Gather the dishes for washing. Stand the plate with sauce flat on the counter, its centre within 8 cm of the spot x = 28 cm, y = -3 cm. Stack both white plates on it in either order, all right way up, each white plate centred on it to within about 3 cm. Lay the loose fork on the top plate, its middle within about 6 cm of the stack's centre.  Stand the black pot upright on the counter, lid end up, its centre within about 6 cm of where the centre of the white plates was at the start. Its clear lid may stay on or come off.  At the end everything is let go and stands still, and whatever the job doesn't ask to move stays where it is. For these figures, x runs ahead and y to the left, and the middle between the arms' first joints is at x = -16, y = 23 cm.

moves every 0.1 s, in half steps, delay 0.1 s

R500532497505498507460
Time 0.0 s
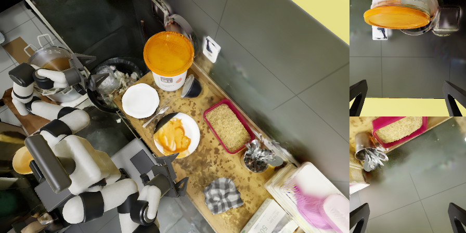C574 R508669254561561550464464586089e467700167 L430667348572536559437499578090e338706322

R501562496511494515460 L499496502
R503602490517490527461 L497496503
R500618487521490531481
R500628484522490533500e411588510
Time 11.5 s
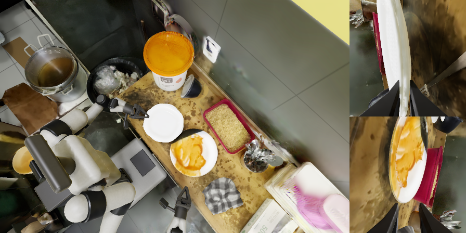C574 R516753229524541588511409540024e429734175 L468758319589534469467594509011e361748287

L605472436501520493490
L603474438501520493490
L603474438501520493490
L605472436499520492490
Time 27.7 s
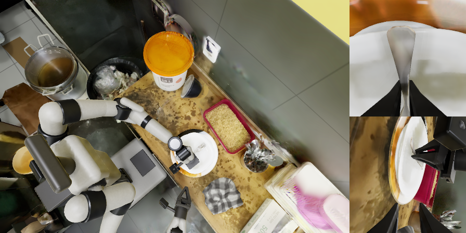C574 R516753229524541588511409540024e429734175 L522768267513599509439501580009e442701315

hold
hold
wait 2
R500500500500500500540 L500500500500500500517
R500500500500500500540 L500500500500500500517
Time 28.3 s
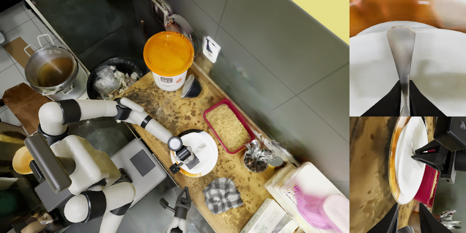C574 R516753229524541588511409540030e429734175 L522768267514599509439501580010e442701315

R500500500500500500540 L500500500500500500515
R500500500500500500534
R500500500500500500522
R500500500500500500509
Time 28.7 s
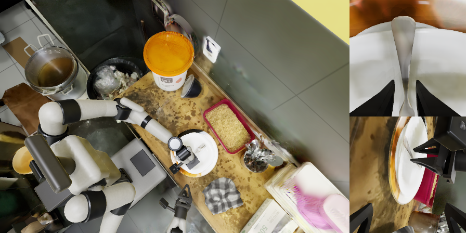C574 R516753229524541588511409540085e429734175 L522768267514599509440501580025e442701315

hold
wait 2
L494468495
L485436490
L469412506
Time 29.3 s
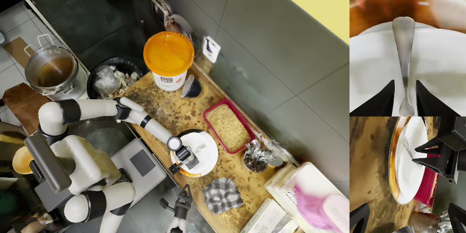C574 R516753229524541588511409540089e429734175 L521764266514599509440502580025e441700317

L456412528501500498500e474442559
Re500514516 L435426566506500499500e452430580
Re500516518 L425436591510500498500
R504490532498492490500 L419438594507500498500
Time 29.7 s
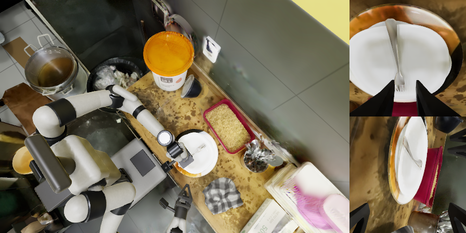C574 R516753229524541588511409540089e429735177 L511746270517598508442504581025e435690327

R505482563494484482500 L418436593507500498500
R509466606493472468500 L419432594507500498500e404408566
R513460625489468460500 L416436592506502499500e397396552
R516454635492466457500 L421432593505502497500
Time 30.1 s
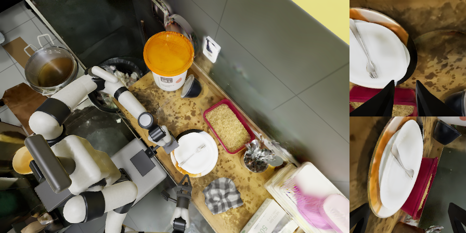C574 R517750244518543588492411545089e435739183 L495733286519598510443503582025e417678342

R517452633492466457500 L419432589505500497500
R518458632492468460500e584514559 L417432587505500497500
R520458633492470460500e585504557 L417432585505502497500e369410495
R517466621492474465500 L417432587505500497500e366410480
